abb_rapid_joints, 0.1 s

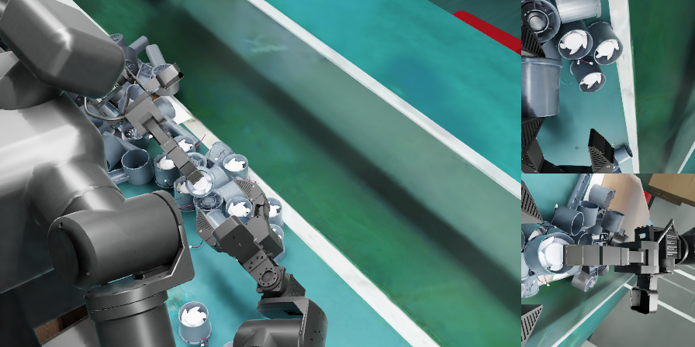R joints 17 -41 18 -114 -4 -24 45, 295 -9 162, 19 97 -18, 89 -9 44, 80. L joints -36 84 -66 -133 109 23 0, 299 76 147, 19 -80 -57, -40 -60 70, 55. Camera -176 -736 1137, 42 54 -72, 79 -61 0
T_ROB_R: MoveAbsJ [17.2,-40.9,18.1,-114.2,-4.0,-24.2,44.9], vmax, fine, tool0;
T_ROB_R: g_MoveTo 79.6;
T_ROB_L: MoveAbsJ [-35.9,83.5,-65.9,-133.1,109.2,23.2,0.2], vmax, fine, tool0;
T_ROB_L: g_MoveTo 55.2;

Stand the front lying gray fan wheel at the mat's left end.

T_ROB_R: MoveAbsJ [16.8,-40.5,18.5,-114.0,-3.7,-23.9,44.9], vmax, fine, tool0;
T_ROB_L: MoveAbsJ [-36.4,81.6,-65.7,-130.3,108.6,24.5,-3.4], vmax, fine, tool0;
T_ROB_L: g_MoveTo 41.9;
